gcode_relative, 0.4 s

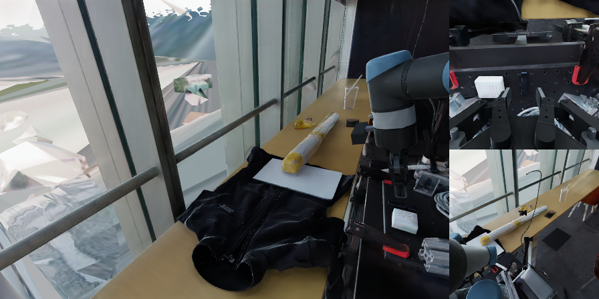R 200 -8 175, -27 0 -96, 0 -100 0, 40. Camera 265 581 510, 56 -72 -42, -81 -58 -9

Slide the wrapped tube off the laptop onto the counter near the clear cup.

G91 G1 X4.1 Y0.6 Z16.6 A-0.2 B0.0 C0.2 S85.0
